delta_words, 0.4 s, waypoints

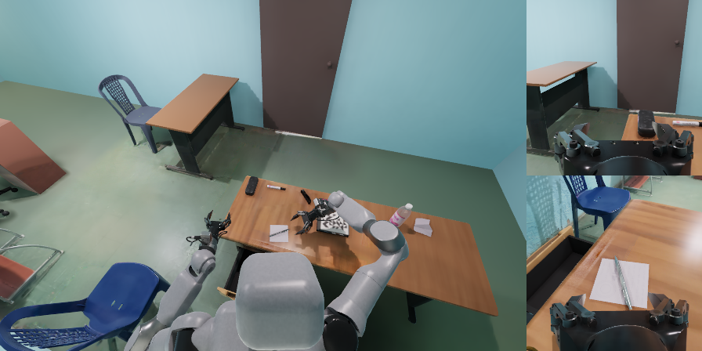R 136 1108 582, -73 67 -14, -17 2 99, 88. L -248 967 605, 9 23 97, 100 0 -9, 88. Camera 1178, -2 75 66, 100 3 0

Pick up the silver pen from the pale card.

R left 40 down 16 away 8 tipaway 2 ccw 9 tipright 2
